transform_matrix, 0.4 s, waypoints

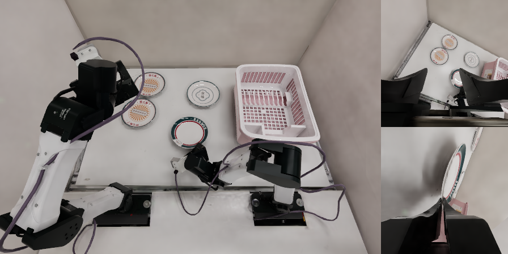R 241 10 42, 80 33 -51, 46 23 86, 4. L 278 268 384, 85 24 -47, 37 -91 20, 91. Camera -104 39 843, 48 0 -88, -1 -100 -1
right matrix: -0.395 0.456 0.798 0.241 0.918 0.226 0.325 0.010 -0.032 0.861 -0.508 0.042; gripper: 0.004
left matrix: 0.381 0.373 0.846 0.278 0.346 -0.906 0.244 0.268 0.857 0.200 -0.475 0.384; gripper: 0.091

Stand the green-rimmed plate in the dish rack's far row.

right matrix: -0.262 0.561 0.785 0.243 0.945 -0.018 0.328 0.015 0.198 0.828 -0.525 0.215; gripper: 0.000
left matrix: 0.381 0.373 0.846 0.278 0.346 -0.906 0.244 0.268 0.857 0.200 -0.474 0.384
